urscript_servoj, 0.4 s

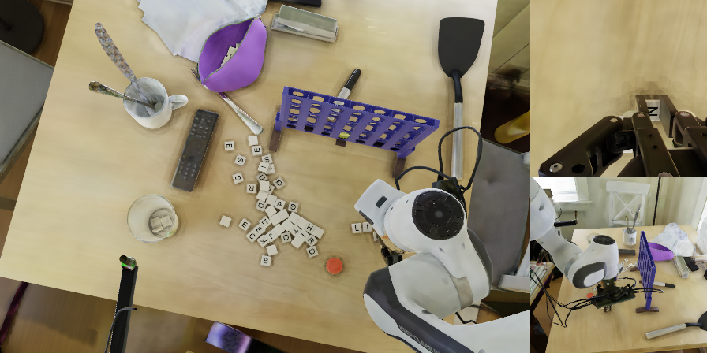R joints -43 33 38 -140 -59 155 -69, 440 38 20, -2 -1 -100, -89 -46 2, 17. Camera 297 236 1051, 16 6 -99, 39 -92 1
servoj([-0.7433, 0.5809, 0.6711, -2.4359, -1.0257, 2.7042, -1.2032])
rq_move(205)

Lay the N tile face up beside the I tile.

servoj([-0.7134, 0.6112, 0.6500, -2.3945, -1.0429, 2.7195, -1.1877])
rq_move(255)
